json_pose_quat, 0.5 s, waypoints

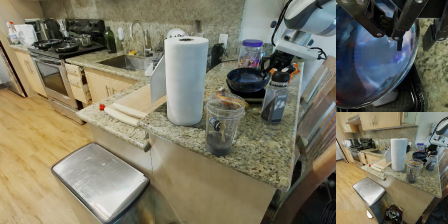R 592 -203 75, 22 13 -97, -84 -48 -26, 34. Camera 259 585 378, 69 -50 -52, -60 -80 -2
{"arm": {"position": [0.592, -0.203, 0.075], "rotation": [0.116, -0.859, 0.495, -0.064], "gripper": 0.034}}

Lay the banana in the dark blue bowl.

{"arm": {"position": [0.596, -0.208, 0.083], "rotation": [0.111, -0.857, 0.499, -0.065], "gripper": 0.033}}
